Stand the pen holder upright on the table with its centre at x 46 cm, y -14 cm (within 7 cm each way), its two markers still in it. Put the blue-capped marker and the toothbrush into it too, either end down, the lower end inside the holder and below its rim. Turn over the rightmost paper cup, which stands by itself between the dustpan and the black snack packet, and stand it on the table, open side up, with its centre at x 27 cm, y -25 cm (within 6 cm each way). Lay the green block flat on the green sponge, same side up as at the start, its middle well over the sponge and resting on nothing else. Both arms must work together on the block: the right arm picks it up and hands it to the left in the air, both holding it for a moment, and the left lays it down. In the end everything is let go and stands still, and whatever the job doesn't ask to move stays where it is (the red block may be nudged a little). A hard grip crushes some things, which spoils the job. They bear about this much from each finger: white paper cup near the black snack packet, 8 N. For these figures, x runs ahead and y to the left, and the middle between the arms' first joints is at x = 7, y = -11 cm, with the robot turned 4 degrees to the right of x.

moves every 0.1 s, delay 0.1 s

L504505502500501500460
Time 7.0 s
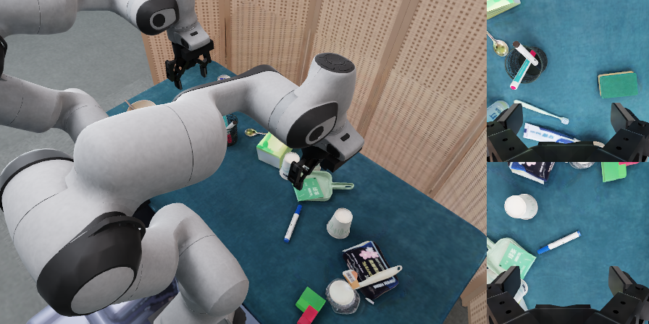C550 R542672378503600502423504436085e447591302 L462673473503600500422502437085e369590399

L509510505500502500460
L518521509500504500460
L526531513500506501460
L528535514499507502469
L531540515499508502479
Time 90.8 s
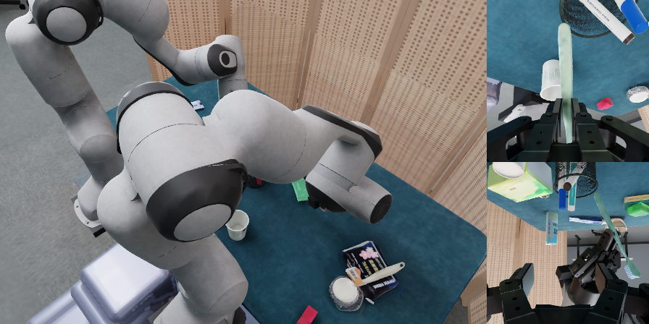C550 R532685411456540580412500452060e478582320 L500702427509573432599487499009e409583426

L508493504
L510496505
L509499505
L507500504
L506501503
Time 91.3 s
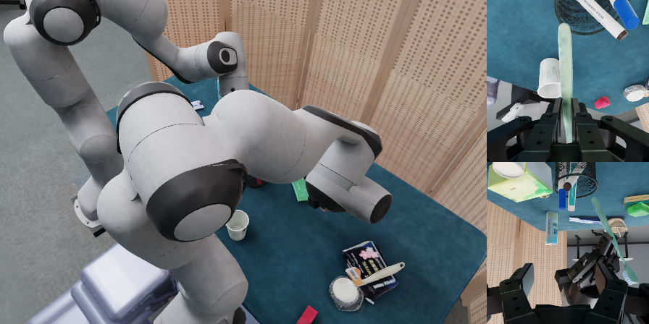C550 R532685411456540580412500452060e478582320 L501700427510573432599486499009e409583425

L506501503
L506501503
L506501503
L506502503
L505503502
L503503501
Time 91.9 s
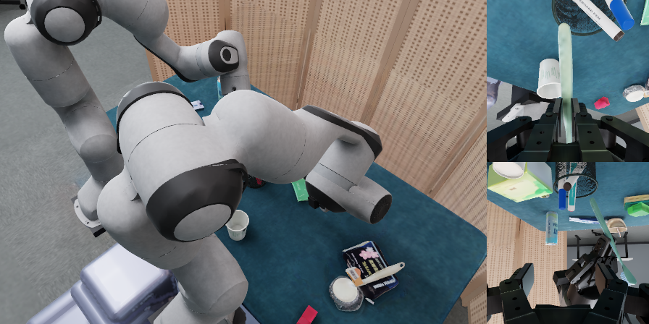C550 R532685411456540580412500452060e478582320 L502700428509573433599486499009e409583426

L501503500
hold
hold
hold
hold
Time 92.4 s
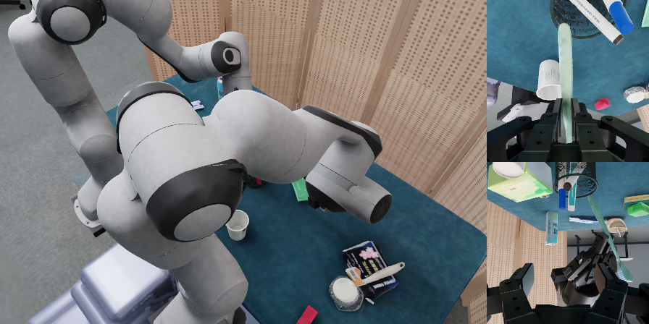C550 R532685411456540580412500452060e478582320 L502701428508573432599487498009e411583427

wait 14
L499503501
L500506502
L500509503
L501509504
L501512505
L503514506
L503516507
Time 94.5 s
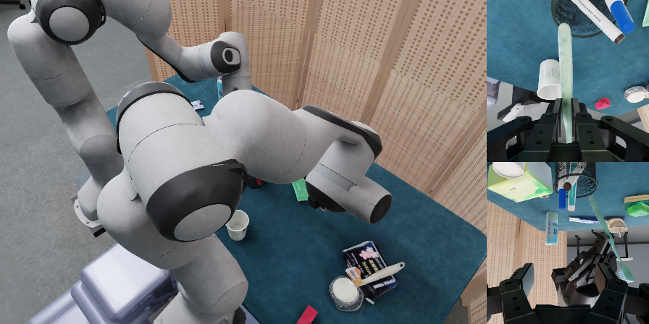C550 R532685411456540580412500452060e478582320 L502701428508573432599488499009e411583427

L504518508
L505519509
L507519510
L507517509
L508516509
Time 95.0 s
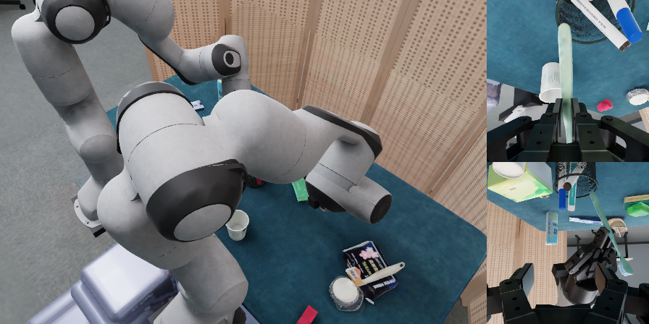C550 R532685411456540580412500452060e478582320 L501704428507573432599488498009e413584428

L508518510
L509520511
L509523512
L509525513
L510523512
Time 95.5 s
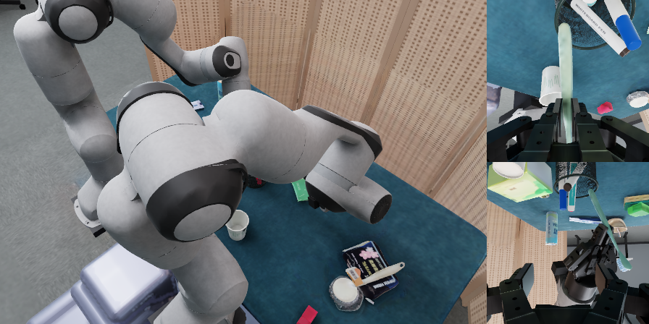C550 R532685411456540580412500452060e478582320 L501707429507573432599488498009e414584429

L510518510
L511516510
L511516510
L511517511
L511518511
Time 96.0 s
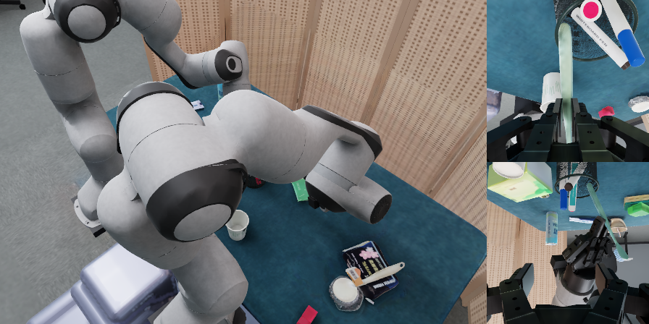C550 R532685411456540580412500452060e478582320 L501710431507573432599488498009e417585431

L511518511
L511518511
L511516510
L512516510
L512516511
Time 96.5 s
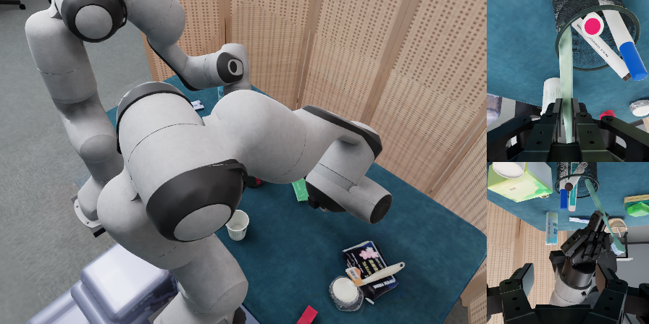C550 R532685411456540580412500452060e478582320 L502713432506573432599489497009e420586433

L512517511
L512518511
L512519511
L512519511
L512516511
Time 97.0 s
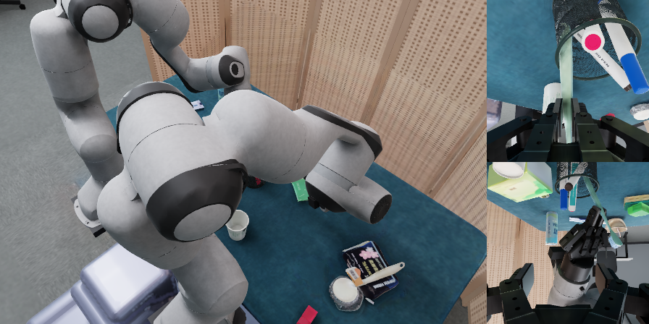C550 R532685411456540580412500452060e478582320 L502717433506573432599489497009e422587434

L512516511
L512516511500498498491
L512517511500498498491
L512516510500498497491
L512514509500498497491
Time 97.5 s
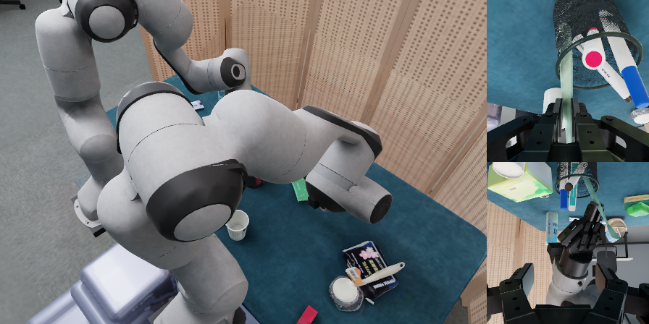C550 R532685411456540580412500452060e478582320 L502719434506573432599489497009e424588435

L512512508500498497491
L511510508
L511509508
L511509508
L509508506
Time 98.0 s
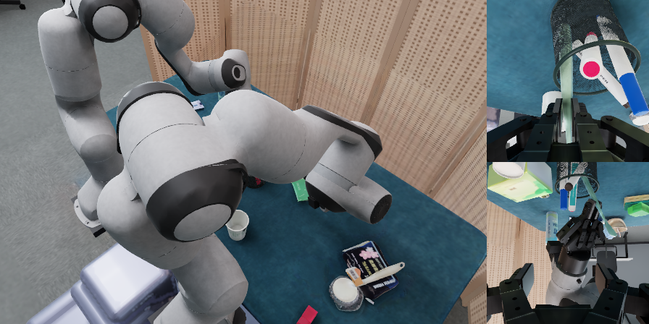C550 R532685411456540580412500452060e478582320 L504721435508573433599488498009e426589437

L506506503
L504503501
L502501499
L501499499
L500498499
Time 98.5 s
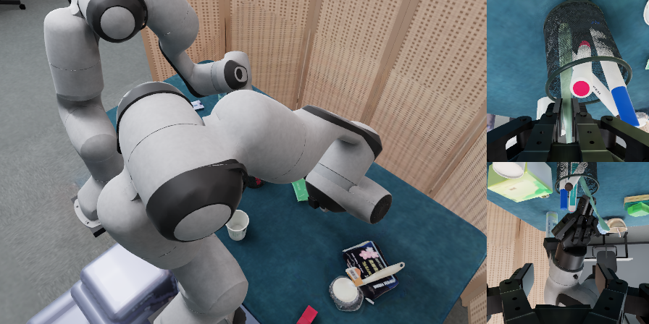C550 R532685411456540580412500452060e478582320 L505723436509573432599487499009e428590438

L499498499
L499498499
L499498500
L499498500
L499498500
L499498500
L499498499
L499498499
L499498499
L498499500
L498499500
L498500499
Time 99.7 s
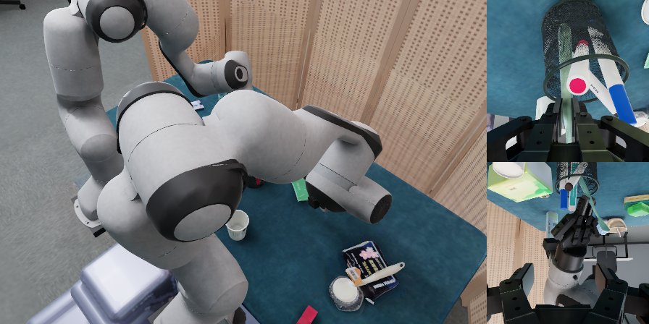C550 R532685411456540580412500452060e478582320 L506722436509573432599486499009e428590438

L498500499
L498500499
L498500499500500501517
L498500499500500501517
L498500499500500501517
L498500500500500501508
hold
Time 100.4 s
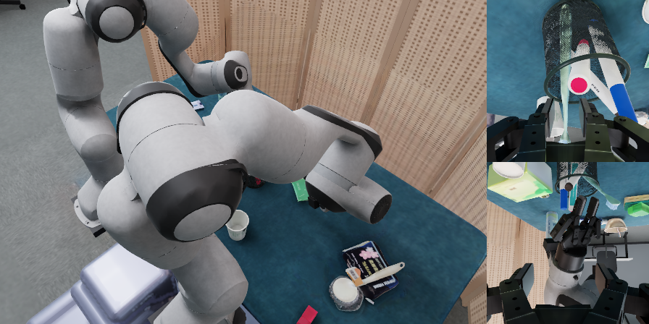C550 R532685411456540580412500452060e478582320 L505722436509573432599486499026e427590438

hold
hold
hold
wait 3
L499495503
L499489506
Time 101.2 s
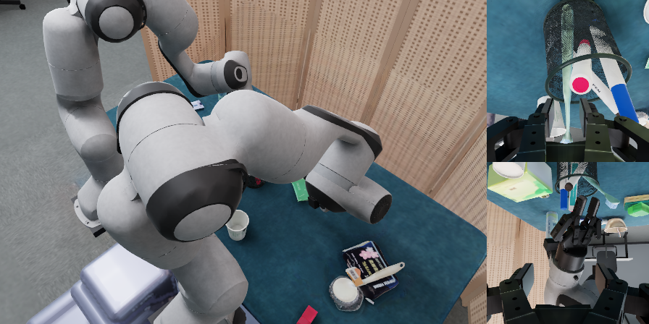C550 R532685411456540580412500452060e478582320 L505722436509573433599487499026e426589437

L498473515
L497459522
L497442529499500500534
L497432533499500499534
L498431532499500499530
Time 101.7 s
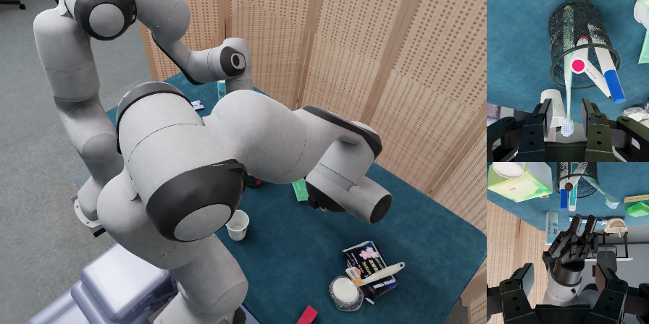C550 R532685411456540580412500452060e478582320 L504709444509574433599487499039e420587435

L498434529499500500521
L499450521498501500512
L500464515
L501481508
L502492504
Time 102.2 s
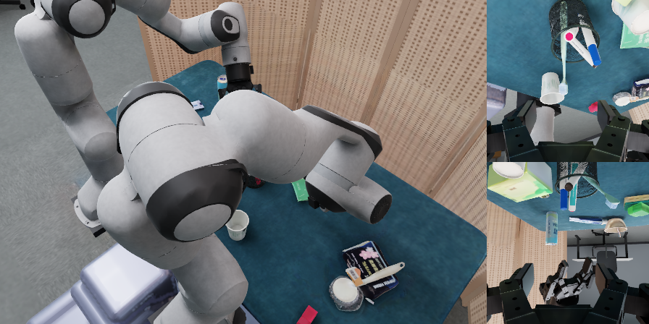C550 R532685411456540580412500452060e478582320 L503690452510574434599486499060e412584432

L502498501
L502499501
L503499502
L503500503
L503502503
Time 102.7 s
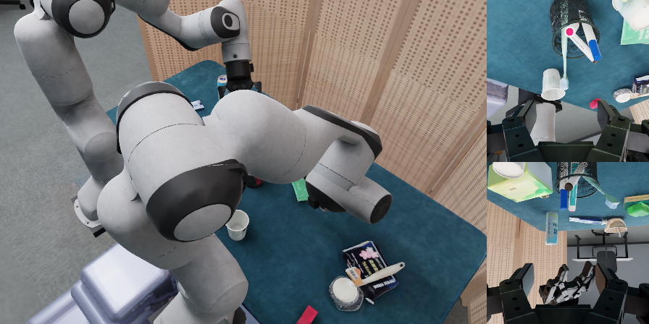C550 R532685411456540580412500452060e478582320 L503689452509573432599487499060e412584432

L502502502
L501502501
hold
hold
hold
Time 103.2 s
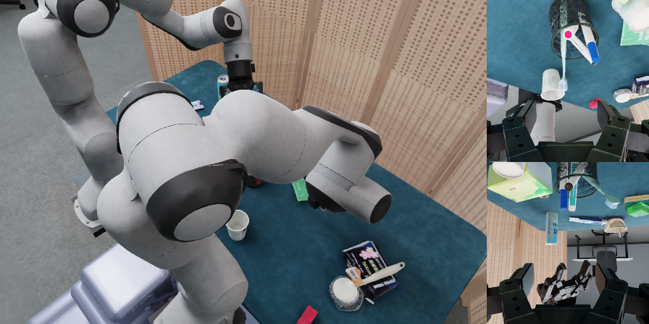C550 R532685411456540580412500452060e478582320 L503690453508573432599487499060e414585433

hold
hold
hold
hold
hold
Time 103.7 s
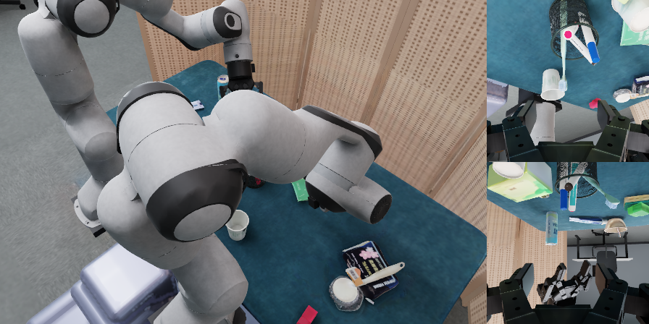C550 R532685411456540580412500452060e478582320 L503690453508573432599487499060e414585433

hold
hold
hold
hold
hold
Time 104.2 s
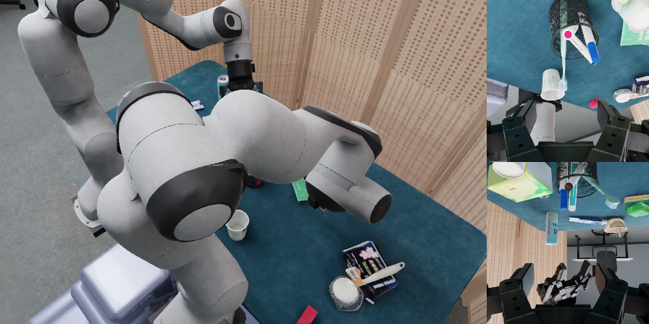C550 R532685411456540580412500452060e478582320 L503690453508573432599487499060e414585433

hold
hold
hold
hold
hold
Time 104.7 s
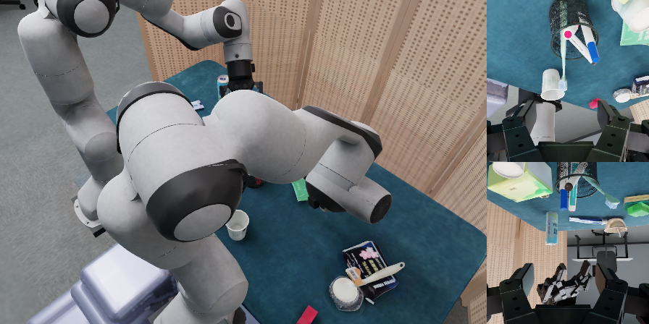C550 R532685411456540580412500452060e478582320 L503690453508573432599487499060e414585433

done
